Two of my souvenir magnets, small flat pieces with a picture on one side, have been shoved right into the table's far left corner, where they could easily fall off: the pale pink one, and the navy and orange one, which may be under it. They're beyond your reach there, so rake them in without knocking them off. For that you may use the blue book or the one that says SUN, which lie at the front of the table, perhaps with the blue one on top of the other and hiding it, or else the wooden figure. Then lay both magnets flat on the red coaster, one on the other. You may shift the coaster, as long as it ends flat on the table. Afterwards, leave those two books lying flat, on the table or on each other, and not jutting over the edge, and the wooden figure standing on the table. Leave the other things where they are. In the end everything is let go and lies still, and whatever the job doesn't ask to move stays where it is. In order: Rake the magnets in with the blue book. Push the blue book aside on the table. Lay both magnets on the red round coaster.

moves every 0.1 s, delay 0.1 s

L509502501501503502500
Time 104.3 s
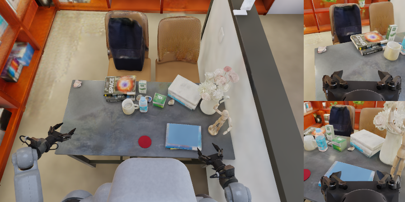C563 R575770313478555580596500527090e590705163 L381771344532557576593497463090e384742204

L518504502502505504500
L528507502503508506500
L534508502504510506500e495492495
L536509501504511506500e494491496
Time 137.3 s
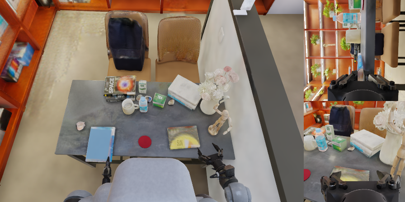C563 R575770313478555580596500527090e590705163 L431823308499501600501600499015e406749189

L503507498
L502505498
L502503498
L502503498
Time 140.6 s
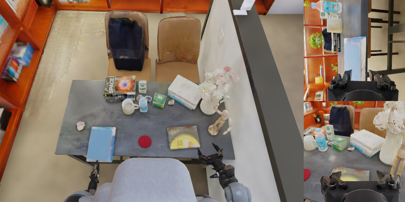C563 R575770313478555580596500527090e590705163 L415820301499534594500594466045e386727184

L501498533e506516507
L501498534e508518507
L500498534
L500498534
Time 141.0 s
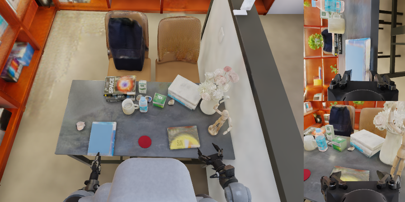C563 R575770313478555580596500527090e590705163 L416820313500534594501594466045e385731187

L498481521493500501508
L496464509487500501508
L492464513486500499510e476473505
L488480518484500498506e483486511
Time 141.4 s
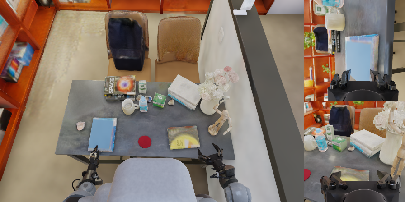C563 R575770313478555580596500527090e590705163 L413813321499547588500588453052e379728193

L481490524485499499507
L479495527486499500505
L477498527486499500506
L476499527485500500500e488507533
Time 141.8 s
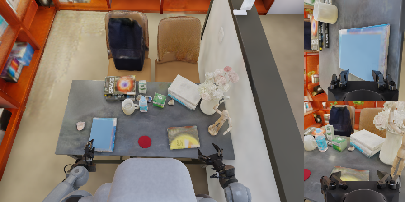C563 R575770313478555580596500527090e590705163 L406811329499567574503574433060e372725202

L475500527485499500506e491509536
L474500528486498500500
L475502527485499500506
L475503526484499500500
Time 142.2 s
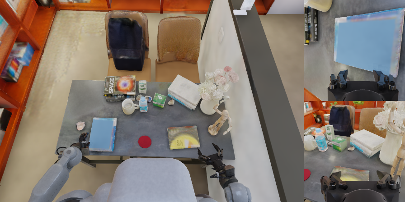C563 R575770313478555580596500527090e590705163 L397812339499583556505556417067e367727217

L474502526485499501506
L473502526485498501500
L474503526484498500506
L475503526484498499500
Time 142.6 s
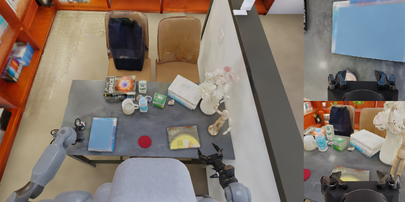C563 R575770313478555580596500527090e590705163 L387813348499594534506534406073e367731236

L483502517491498500500
L484503514493498500500
L485505511489499500500
L483502516490499500500
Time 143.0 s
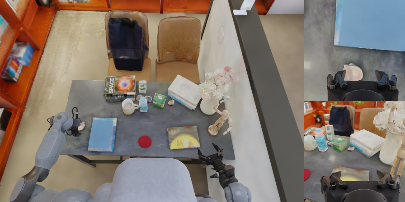C563 R575770313478555580596500527090e590705163 L381815355499598519507519402076e370734252

L490501510495499500500e501492523
L491502506495499500507e499489519
L490503505494500501507
L492502507495499500505
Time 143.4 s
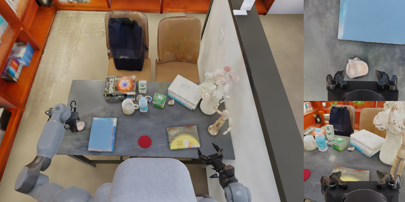C563 R575770313478555580596500527090e590705163 L376815359499600510508510401080e372733263

L493502505495499500500
L493502504496499501500e500490516
L494501505496499500500e499487516
L492501504496500501500
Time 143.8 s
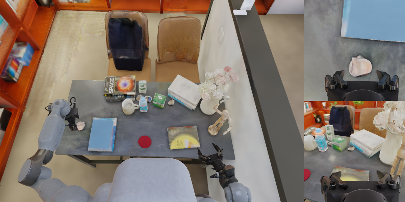C563 R575770313478555580596500527090e590705163 L374815362500600504509504400082e374731270

L493501503497500501500
L497502501
L498501499
Le498496502
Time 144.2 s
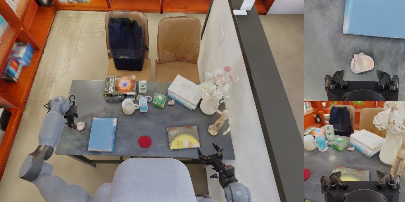C563 R575770313478555580596500527090e590705163 L372816363499600501509501400082e375729274

Le498496502
hold
hold
hold
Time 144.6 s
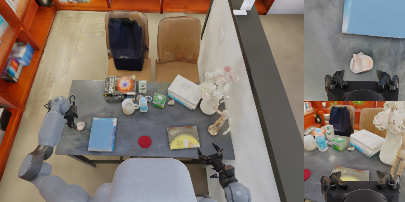C563 R575770313478555580596500527090e590705163 L372816363499600500509500400082e375729274

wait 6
L500507500
L501515500
L502519497
L501520496
L501520497e502499504
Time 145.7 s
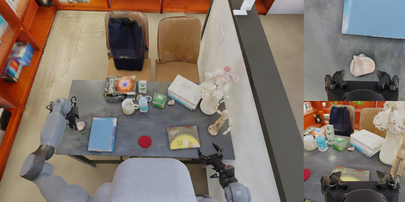C563 R575770313478555580596500527090e590705163 L373821363499600501509501400082e376730275

L501520497e501498505
L498511497499500500460
L499504498499500500460
L501499499499500500460
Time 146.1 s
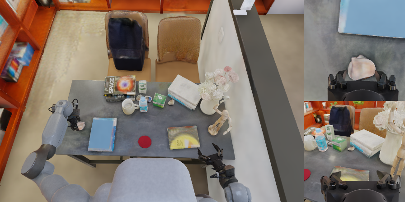C563 R575770313478555580596500527090e590705163 L373826362499600500509501400069e376730276

L500499499499500500460
L500500499500500500460
L500500499500500500460
L500487499
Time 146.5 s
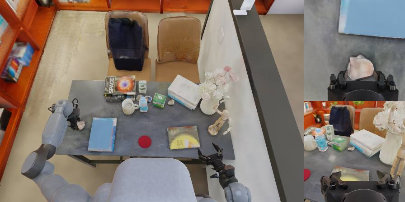C563 R575770313478555580596500527090e590705163 L373826362499600500509500400065e376729276

L500473499
L500465502
L502465503
L502480502
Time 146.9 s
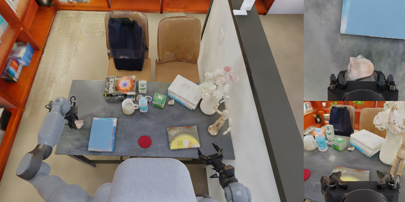C563 R575770313478555580596500527090e590705163 L373816362499600499509500400065e373726274

L501493501e495492500
Le497494500
hold
hold
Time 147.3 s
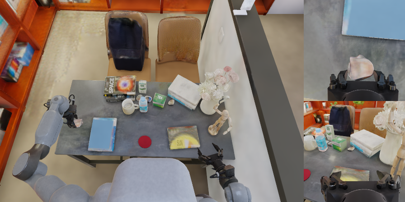C563 R575770313478555580596500527090e590705163 L373812362499600500509500400065e372724274

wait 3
L511502502500503500490e502501503
L541507507500510499490e508504511
L581511512500520499490e517507522
L617512510499529498490e526508532
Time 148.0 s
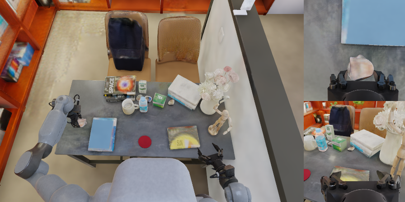C563 R575770313478555580596500527090e590705163 L384814364499600500499500400065e374724277

L640510501500535498490e533507538
L648506487501540499490e537503540
L646502469501543500490e541499541
L632498454501542500490e542495539
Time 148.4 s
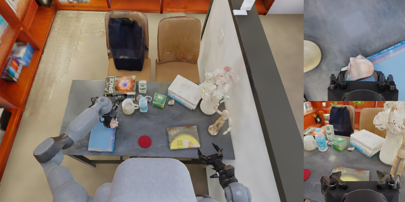C563 R575770313478555580596500527090e590705163 L441818362501600499450500413065e388727292

L610497445501539501490e540492534
L583498445501533502490e535491528
L556499453501526502490e528491521
L529499470500516501490e516493512
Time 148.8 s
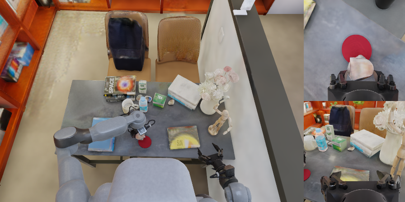C563 R575770313478555580596500527090e590705163 L483817341500600500414500449065e403724305

L509500489500506501490e505497504
hold
hold
hold
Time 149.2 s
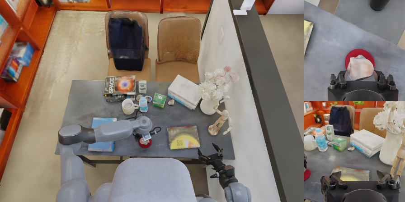C563 R575770313478555580596500527090e590705163 L488817336499600501409500458065e407723308

hold
L500507499
L501512499
L501514498
L500508498e502491506
L501507498e502487508
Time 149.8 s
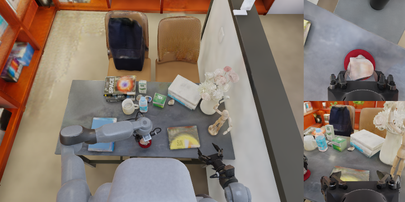C563 R575770313478555580596500527090e590705163 L489821335499600500410499457065e408724308

L500506502
L500507500
L501507499
L502508498
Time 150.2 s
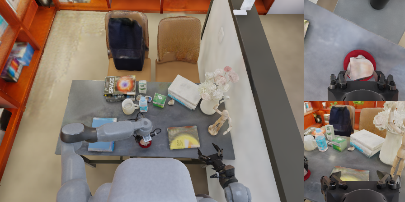C563 R575770313478555580596500527090e590705163 L489823336499600501410499457065e409721309

L501508498e503494504
L501505499500500499519e502493504
L499500501500500500519
L499500500500500500516
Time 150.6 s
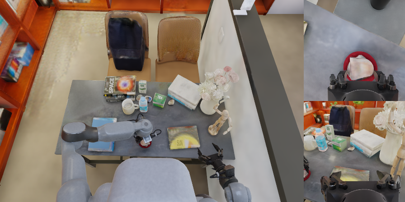C563 R575770313478555580596500527090e590705163 L489826335499600501409500458072e410721310

L500500500500500500505
hold
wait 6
L500478500
L500455500
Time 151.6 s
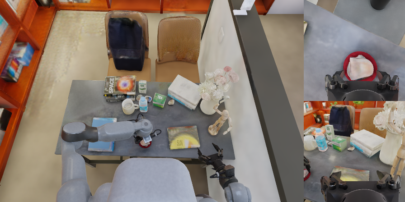C563 R575770313478555580596500527090e590705163 L489824335499600500410499457083e409719311

L503443504
L503443502e492461511
L502467501e496472508
L500489503
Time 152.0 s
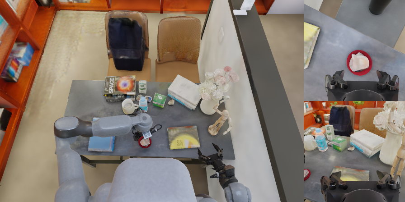C563 R575770313478555580596500527090e590705163 L489804335499600500410500457083e406709313

L498502497
hold
hold
hold
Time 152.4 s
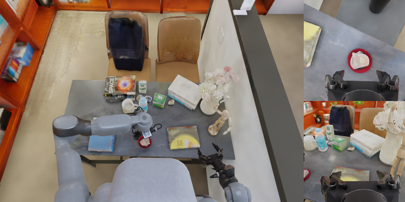C563 R575770313478555580596500527090e590705163 L489803335499600501410500457083e406707314

hold
hold
hold
hold
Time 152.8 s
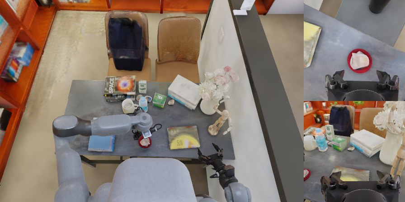C563 R575770313478555580596500527090e590705163 L489803335499600501409500457083e406707314

hold
hold
hold
hold
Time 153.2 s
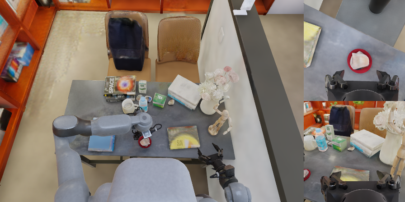C563 R575770313478555580596500527090e590705163 L489803335499600501409500457083e406707314

hold
hold
hold
hold
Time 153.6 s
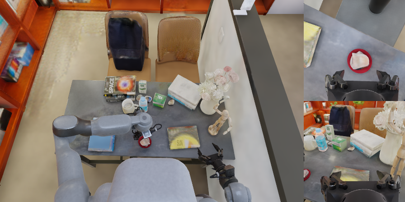C563 R575770313478555580596500527090e590705163 L489803335499600501409500457083e406707314

done
